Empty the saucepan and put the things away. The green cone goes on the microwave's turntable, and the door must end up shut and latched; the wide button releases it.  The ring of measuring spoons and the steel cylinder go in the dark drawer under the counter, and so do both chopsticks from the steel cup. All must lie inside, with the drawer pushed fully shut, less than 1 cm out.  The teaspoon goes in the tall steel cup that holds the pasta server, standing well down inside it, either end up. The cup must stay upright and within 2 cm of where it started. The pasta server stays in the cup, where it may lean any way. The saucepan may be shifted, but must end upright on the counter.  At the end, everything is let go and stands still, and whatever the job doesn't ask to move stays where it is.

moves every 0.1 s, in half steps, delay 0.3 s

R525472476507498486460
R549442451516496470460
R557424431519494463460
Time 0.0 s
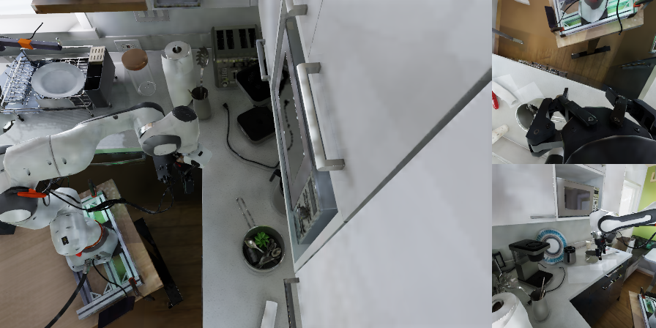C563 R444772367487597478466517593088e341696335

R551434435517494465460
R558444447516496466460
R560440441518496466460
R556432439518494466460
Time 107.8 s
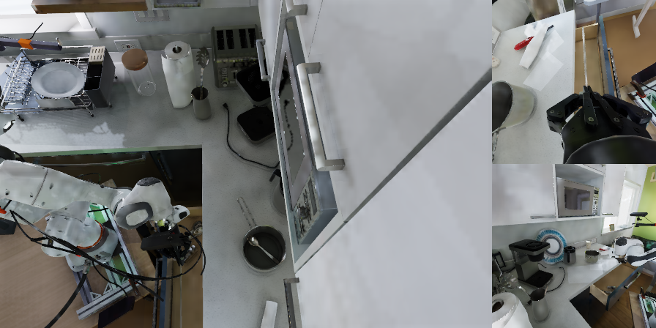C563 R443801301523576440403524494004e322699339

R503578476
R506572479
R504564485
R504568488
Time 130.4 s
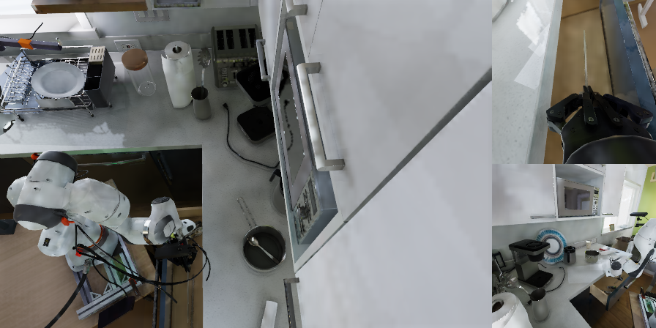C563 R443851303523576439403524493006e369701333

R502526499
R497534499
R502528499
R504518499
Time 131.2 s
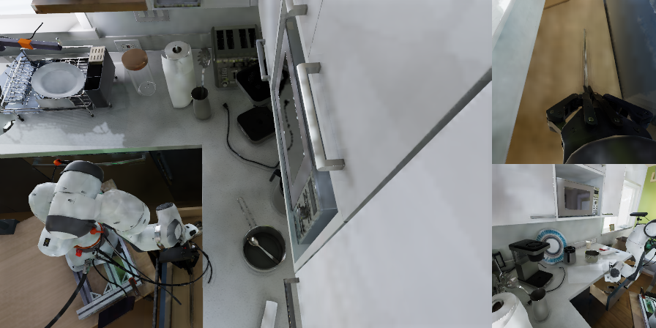C563 R443865302523576440403524494006e384708330

R502514499
R502508499
hold
hold
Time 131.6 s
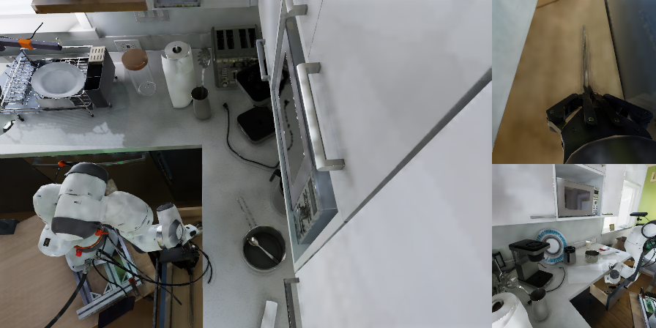C563 R443868303523576440403524494006e386710329

hold
hold
hold
hold
hold
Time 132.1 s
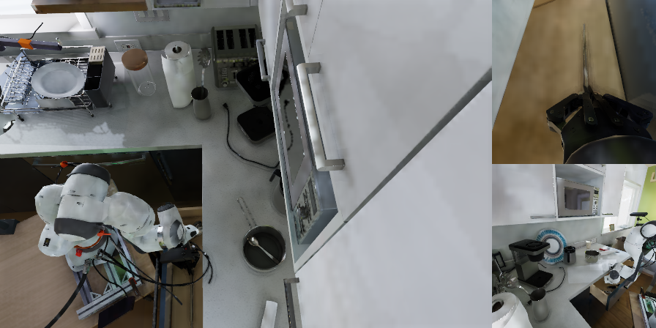C563 R443868303523576439403524493006e387711329

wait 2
R500500500500500500514
R500500500500500500508
R500498500500500500507
hold
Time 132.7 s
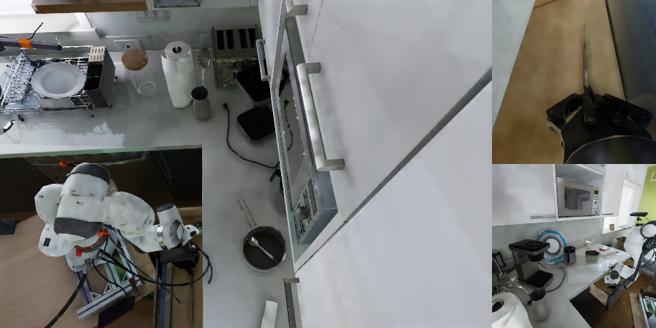C563 R443868302523576439403525493006e387710329

hold
hold
hold
hold
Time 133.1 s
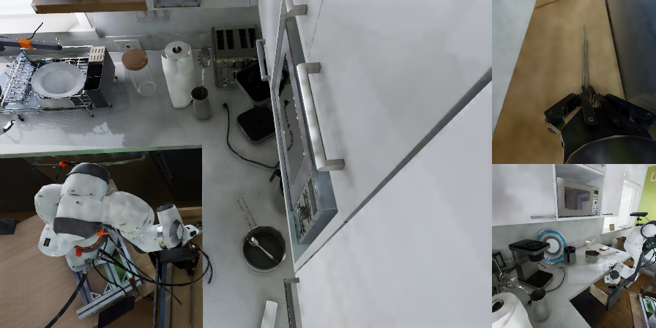C563 R443867302524576439403525493013e385709329

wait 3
R500468500
R499434498
R497408499
R490412499
R493422500
R494422499
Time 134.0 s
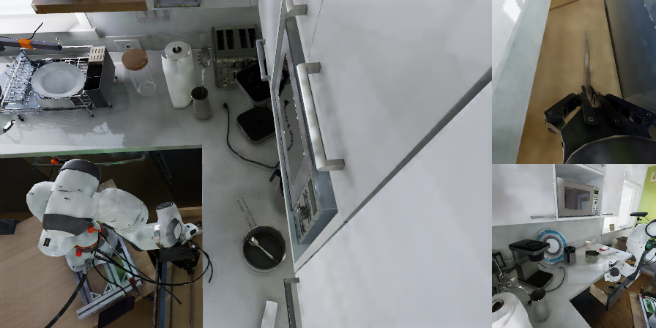C563 R444856302524576439403525493013e376705331

R485422496506508501486
R474426493507516500486
R463450488512526499490
R458476487513532498500
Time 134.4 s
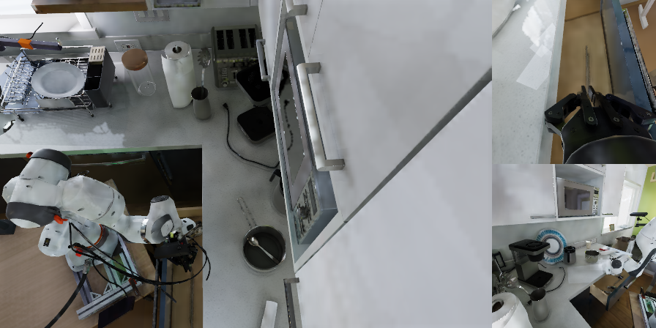C563 R443840302523577440403525496010e358698335

R458496487514534500500
R461496488514534500500
R459498489514534500500
R458500487516532499500
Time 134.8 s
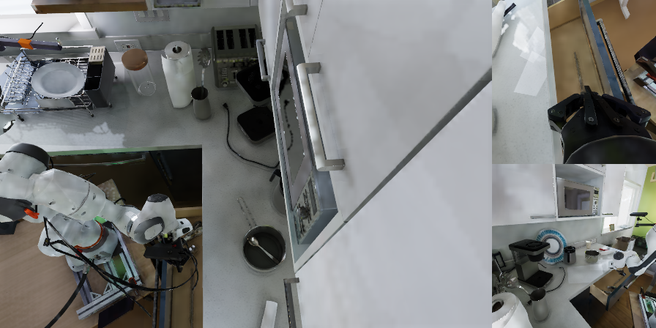C563 R435833299511582444406527520000e345696338

R460500486515532497500
R460500486515534497500
R459498489513534498500
R461500488514532500500
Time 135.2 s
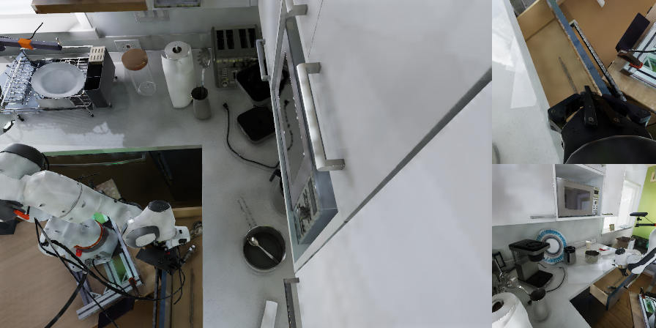C563 R427833297500588452414524546000e340696337

R460498486516532499500
R460500486515534497500
R459500489515532497500
R460500490513532498500
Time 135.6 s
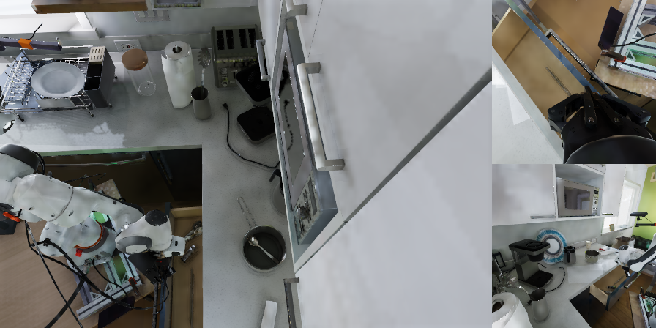C563 R419833294490593464430519568000e336697337

R460498486515534497500
R460498486515534497500
R461504488516534499500
R463508491514532500500
